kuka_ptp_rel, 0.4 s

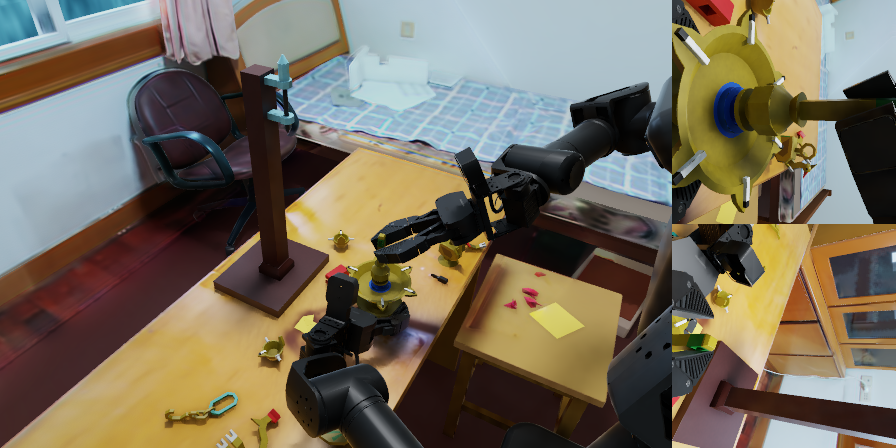R joints -49 -61 72 -137 -76 17 -37, 453 -19 182, 71 56 -42, 61 -79 -2, 31. L joints -24 22 -31 -78 12 7 -62, 453 -41 33, 8 -94 -35, -100 -9 2, 91. Camera 149 592 760, 43 -66 -61, -84 -55 0

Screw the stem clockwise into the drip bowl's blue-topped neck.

R: PTP_REL {A1 -3.17, A2 -5.04, A3 -0.23, A4 5.97, A5 4.70, A6 -0.29, A7 26.80}
R: GRIP(31.3)
L: GRIP(50.2)
